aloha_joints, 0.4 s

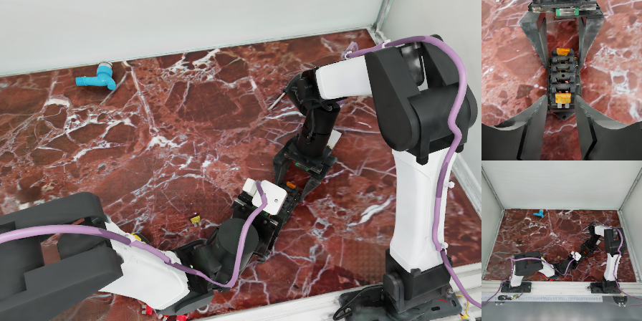R joints 9 118 71 -56 -17 51, 266 -185 10, -26 25 -93, 69 72 0, 53. L joints -75 114 42 56 -31 -6, 199 -119 62, 71 -67 -24, -69 -72 -4, 31. Camera -118 -3 724, 55 -11 -83, -19 -98 0
[-1.317, 1.988, 0.727, 0.971, -0.542, -0.104, 0.34, 0.163, 2.056, 1.240, -0.979, -0.294, 0.898, 0.58]

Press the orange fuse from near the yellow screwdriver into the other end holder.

[-1.299, 1.977, 0.755, 0.917, -0.517, -0.126, 0.34, 0.162, 2.093, 1.224, -0.900, -0.192, 0.903, 0.13]
